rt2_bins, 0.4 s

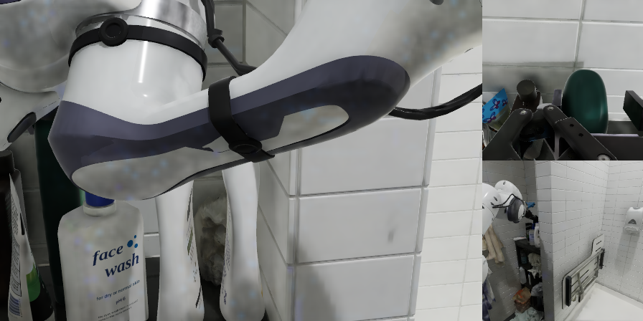R 864 326 212, 78 -20 -59, -24 -97 1, 67. Camera 112 444 459, 85 -37 -37, -40 -92 0

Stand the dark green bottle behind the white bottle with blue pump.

0 129 128 126 128 128 128 63
